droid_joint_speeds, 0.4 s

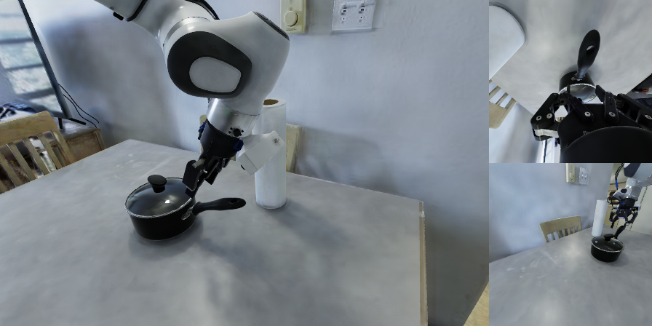R joints -9 38 -15 -89 35 106 -130, 621 -126 136, -9 48 -87, -100 -3 9, 64. Camera 270 -463 434, 75 47 -46, 50 -87 -7

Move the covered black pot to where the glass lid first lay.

[-0.01, 0.16, 0.02, -0.04, 0.08, 0.17, -0.08, 0.28]
